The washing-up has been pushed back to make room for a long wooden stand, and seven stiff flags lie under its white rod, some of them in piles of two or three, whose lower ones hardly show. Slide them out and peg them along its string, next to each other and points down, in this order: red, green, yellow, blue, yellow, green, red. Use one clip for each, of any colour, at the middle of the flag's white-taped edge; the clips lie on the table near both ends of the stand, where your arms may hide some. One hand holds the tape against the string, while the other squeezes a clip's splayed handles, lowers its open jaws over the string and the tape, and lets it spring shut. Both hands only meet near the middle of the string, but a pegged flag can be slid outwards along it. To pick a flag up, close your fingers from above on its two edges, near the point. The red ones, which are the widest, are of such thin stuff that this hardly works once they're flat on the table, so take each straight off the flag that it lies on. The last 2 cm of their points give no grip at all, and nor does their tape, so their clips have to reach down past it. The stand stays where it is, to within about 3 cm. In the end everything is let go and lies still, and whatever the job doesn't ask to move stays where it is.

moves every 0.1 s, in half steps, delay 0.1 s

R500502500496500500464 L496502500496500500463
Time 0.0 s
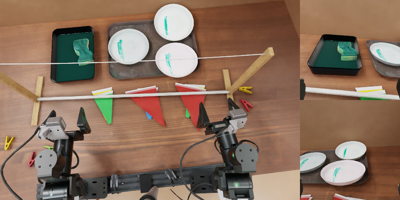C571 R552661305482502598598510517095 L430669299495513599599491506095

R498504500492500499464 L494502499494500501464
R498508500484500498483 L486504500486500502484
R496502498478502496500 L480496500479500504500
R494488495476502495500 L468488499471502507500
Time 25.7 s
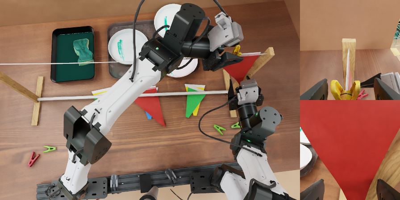C571 R576665326497514599595469507053 L561625328596526504504499400048

R502508440 L466428476
R504522448491506511500 L465452470496490502511
R504530466484510518500 L465462468491478505511
R512540479477518528500 L468496464478464514506
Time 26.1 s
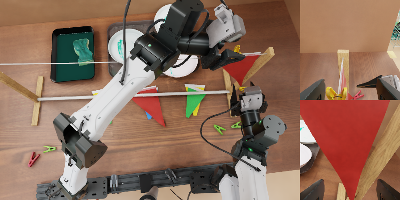C571 R577664320500515599596471505053 L557615324596526506506499400056

R522538482472528533500 L473530469470456521500
R534528486472536537500 L479560470463450524500
R538512488474542535500 L474574479461444524500
R540510486474544537500 L467580484461442524500
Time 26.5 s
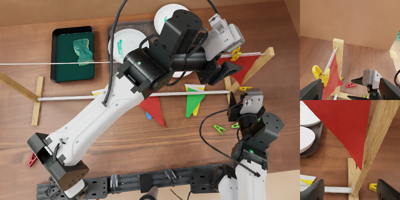C571 R579674316506536593599490497053 L551616315591536520525488404059

R540514484472546537500 L463580488463440524500
R540514482472548537500 L459584492465438522500
R536520482470548537500 L457588491467438523500
R534522480468548537500 L454594495467438523500
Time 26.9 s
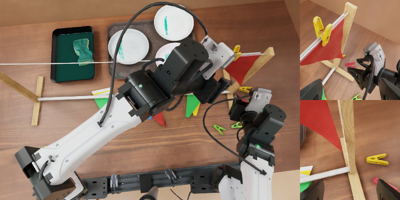C571 R583678313515556581597508476053 L546627309578552534551476418059

R532522479468546537500 L454596499468436521500
R530522479468546537500 L452600501468436521500
R528522479468548537500 L450602501470436521500
R529522477468548535500 L450602501472436519500
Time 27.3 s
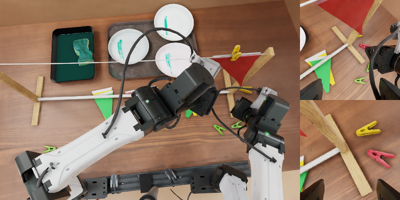C571 R586684309517577562586519454053 L538641305560568543575471441059

R531522477468550533500 L452602499472436519500
R529522475466550533500 L450610499472436519500
R527524475466550535500 L454618499472436521500
R525524475466550533500 L454632497469438523500
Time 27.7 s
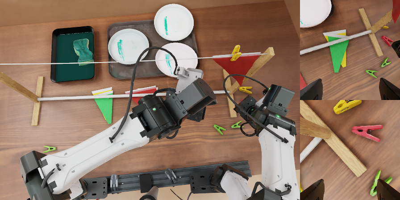C571 R588689304511591540569522431053 L530653302540579547591471470059

R523524474466550533500 L456640493469438525500
R519524474466550533500 L453638489469438527500
R519524476464548532500 L453634487471438525500
R515522477466546533500 L453630485473438525500
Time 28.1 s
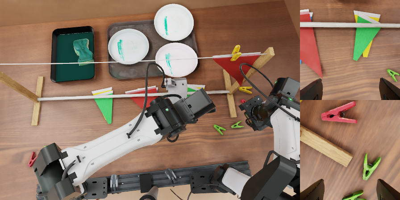C571 R590693300501599517547515413053 L523669299518589541598479502059

R512522479469544531500 L452628483473440525500
R508518483475538527500 L458616483477446524500
R503514486479532524500 L462604484480452522500
R501510490486524519500 L469584489484464518500
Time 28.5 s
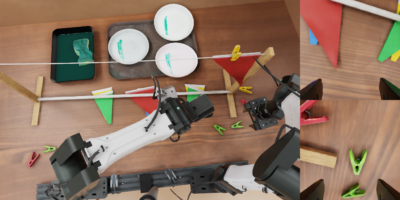C571 R592697296488599500526503404053 L517683296500595532595490530059

R501506492491518513500 L473570489486474517500
R501502492495512510500 L481554490491484513500
R499500494497508508500 L483548492491490513500
R499500494497506506500 L485544492491494513500
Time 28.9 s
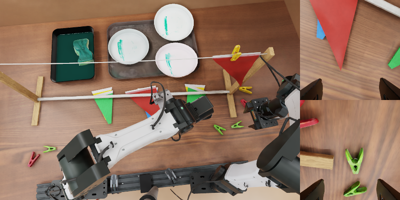C571 R593698296483598496519500402053 L516687295494596529591493542059

R499502494497504506500 L485544494491496513500
R499502492497504506500 L487544495491498513500
R498502496 L487544495491498513500
L488536495493498511500
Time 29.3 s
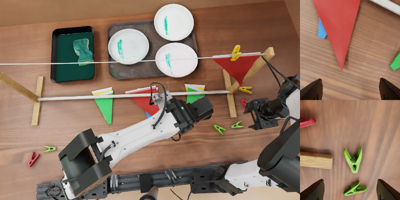C571 R593698295481598496517499402053 L515689294492596527590495543059

L492520497497498508500
L494508501
L496502502
hold
